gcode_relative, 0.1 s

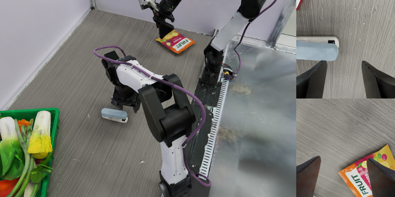R 267 -309 163, 47 29 -83, 52 -85 0, 69. L 256 72 89, 0 -32 -95, -99 -11 4, 50. Camera 4 561 868, 20 -57 -80, -94 -34 0

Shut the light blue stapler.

T1 G91 G1 X0.0 Y0.0 Z0.0 A0.0 B0.0 C0.0 S69.5
T2 G91 G1 X0.1 Y23.9 Z11.2 A-1.2 B-0.6 C4.1 S49.7
